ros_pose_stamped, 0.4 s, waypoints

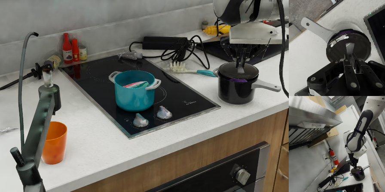R 719 -98 108, 28 -7 -96, 26 96 1, 12. Camera -276 404 599, 85 -19 -48, -22 -98 0
pose: {position: {x: 0.7190, y: -0.0976, z: 0.1082}, orientation: {x: 0.132, y: 0.981, z: -0.016, w: 0.144}}
gripper: {position: 0.0117}

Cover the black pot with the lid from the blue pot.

pose: {position: {x: 0.7166, y: -0.0958, z: 0.1053}, orientation: {x: 0.132, y: 0.980, z: -0.015, w: 0.147}}
gripper: {position: 0.0003}
